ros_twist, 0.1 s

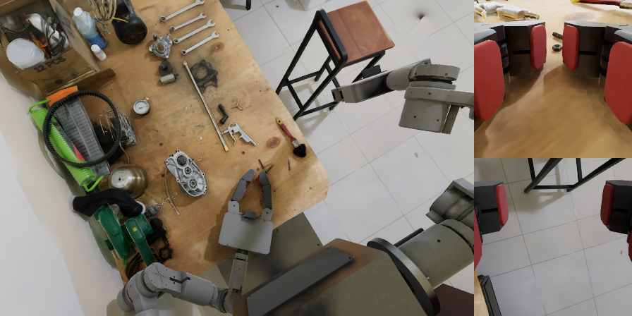R 439 -497 227, 26 -30 -92, -23 -94 24, 106. L 361 -94 22, 72 -64 -25, -67 -74 -5, 26. Camera 292 40 1056, 15 -9 -98, -49 -87 1

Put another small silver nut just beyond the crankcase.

right_twist: {linear: {x: 0.000, y: 0.000, z: 0.000}, angular: {x: 0.00, y: 0.00, z: 0.00}}
right_gripper: {position: 0.106}
left_twist: {linear: {x: 0.004, y: 0.002, z: -0.006}, angular: {x: 0.00, y: 0.00, z: 0.00}}
left_gripper: {position: 0.022}
